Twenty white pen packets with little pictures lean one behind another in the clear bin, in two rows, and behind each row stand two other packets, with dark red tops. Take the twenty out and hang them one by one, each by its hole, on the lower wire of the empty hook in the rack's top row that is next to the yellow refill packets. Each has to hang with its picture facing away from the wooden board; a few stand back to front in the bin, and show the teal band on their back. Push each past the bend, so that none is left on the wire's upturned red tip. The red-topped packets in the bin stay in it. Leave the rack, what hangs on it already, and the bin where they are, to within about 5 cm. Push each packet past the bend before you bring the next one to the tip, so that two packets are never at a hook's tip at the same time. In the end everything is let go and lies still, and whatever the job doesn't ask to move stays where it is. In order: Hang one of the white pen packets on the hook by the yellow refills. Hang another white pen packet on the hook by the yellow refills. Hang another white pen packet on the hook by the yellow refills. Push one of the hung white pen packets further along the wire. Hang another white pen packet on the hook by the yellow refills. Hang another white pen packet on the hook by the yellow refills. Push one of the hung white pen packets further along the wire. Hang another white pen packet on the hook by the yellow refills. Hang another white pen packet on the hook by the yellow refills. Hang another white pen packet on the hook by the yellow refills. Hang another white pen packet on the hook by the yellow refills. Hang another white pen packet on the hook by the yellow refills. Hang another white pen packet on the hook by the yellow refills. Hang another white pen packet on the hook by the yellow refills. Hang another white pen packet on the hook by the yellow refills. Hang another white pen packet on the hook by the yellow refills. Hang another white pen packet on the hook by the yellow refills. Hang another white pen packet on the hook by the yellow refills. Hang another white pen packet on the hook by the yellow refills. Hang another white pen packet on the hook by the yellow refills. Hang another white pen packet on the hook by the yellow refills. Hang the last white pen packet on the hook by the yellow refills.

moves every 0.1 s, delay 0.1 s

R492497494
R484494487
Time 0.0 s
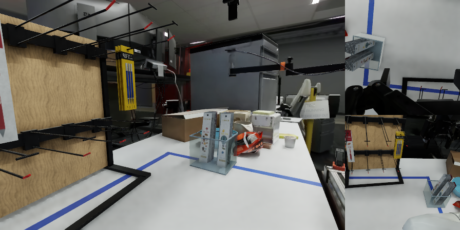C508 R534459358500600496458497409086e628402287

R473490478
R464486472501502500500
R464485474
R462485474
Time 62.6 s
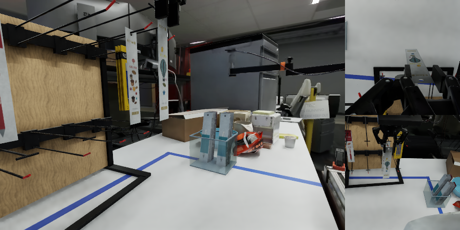C508 R498472329500600500454499411033e613395293

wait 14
R499500502
R496500504
R492500505
R489500506
R489500505
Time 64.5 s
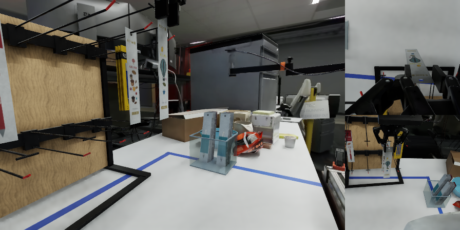C508 R498471330499600500454500411033e612395293

R488501505
R487502506
R488502505
R488502506
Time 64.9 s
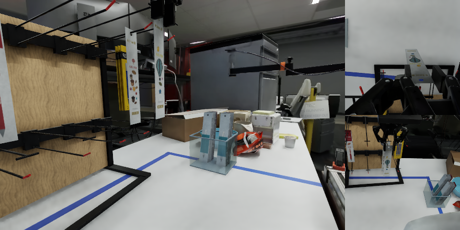C508 R496471331499600500454500411033e611394294

R488501506
R489501506
R490501505
R492501505
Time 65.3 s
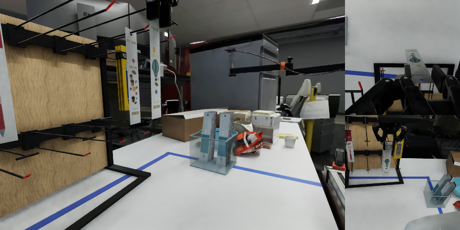C508 R494471331499600500454500411033e609394295

R493501504
R494501504
R495501503
R495502503
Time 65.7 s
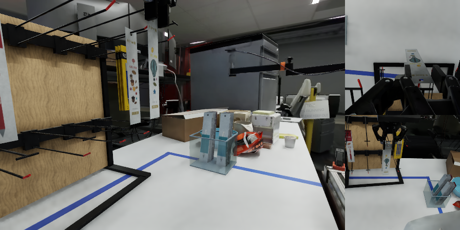C508 R493471331499600500454500411033e608393295

R495501503
R496501503
R497500503
R498499501
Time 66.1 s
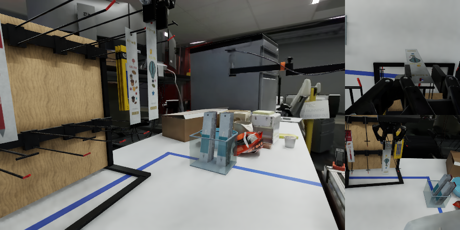C508 R493472332500600500454499411033e607393296

hold
hold
R500498499
R500498499
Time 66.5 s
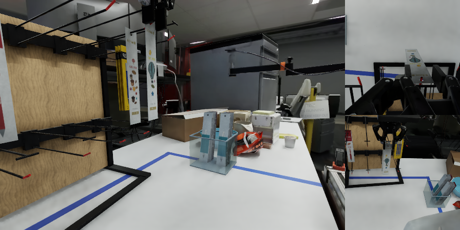C508 R492472333500600500454500411033e606393296

R500498499
R500498499
R501498500
R501498500
R501498500
R495502503
R489506506
R480507511
R471507515
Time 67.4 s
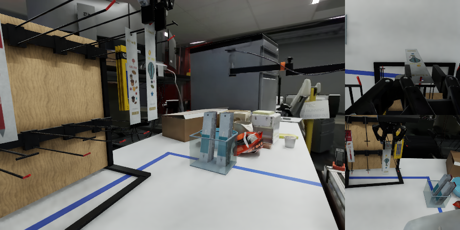C508 R491473333500600500454500411033e605393297

R468505517
R466503518
R474502514
R483502509
